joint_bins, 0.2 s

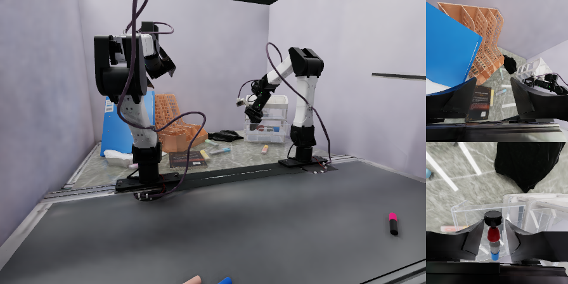R joints 2 91 64 -38 -18 -55, 358 -265 111, 41 33 -85, 84 -51 21, 55. L joints -15 49 64 -31 -5 -34, 282 226 346, 94 -17 -29, 0 -86 52, 87. Camera -677 316 307, 92 -31 -24, -32 -95 0

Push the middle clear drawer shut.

129 124 136 116 128 129 160 128 128 128 128 128 128 255
